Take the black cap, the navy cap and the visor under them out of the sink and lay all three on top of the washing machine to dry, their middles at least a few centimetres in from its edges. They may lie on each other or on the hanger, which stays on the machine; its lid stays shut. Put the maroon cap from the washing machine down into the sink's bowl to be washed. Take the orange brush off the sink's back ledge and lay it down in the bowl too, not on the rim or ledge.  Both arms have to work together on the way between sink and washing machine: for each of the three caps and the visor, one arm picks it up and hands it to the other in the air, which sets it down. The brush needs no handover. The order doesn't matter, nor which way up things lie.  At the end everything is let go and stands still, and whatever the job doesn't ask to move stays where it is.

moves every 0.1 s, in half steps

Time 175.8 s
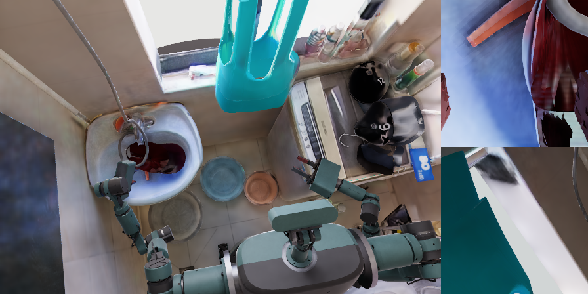C575 R567778308413509548456444430060e641816214 L407830305514594530526467591044e429809236

hold
hold
hold
hold
hold
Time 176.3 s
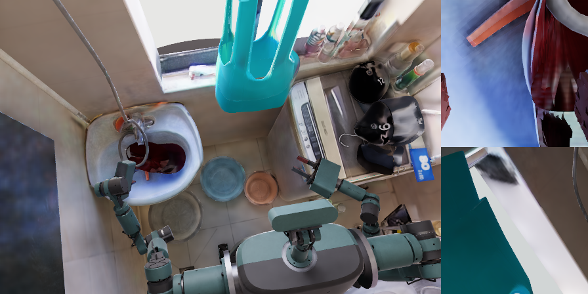C575 R567778308413509548456444430060e641816214 L407830305514594530526467591044e429809236

hold
hold
hold
hold
hold
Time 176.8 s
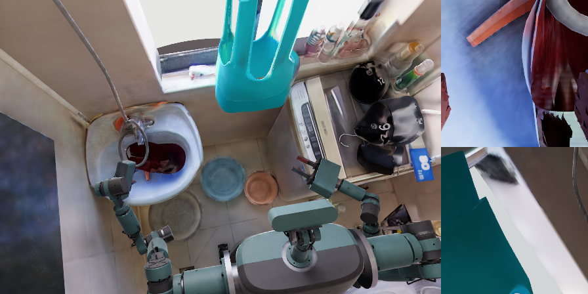C575 R567778308413509548456444430060e641816214 L407830305514594530526467591044e429809236

done
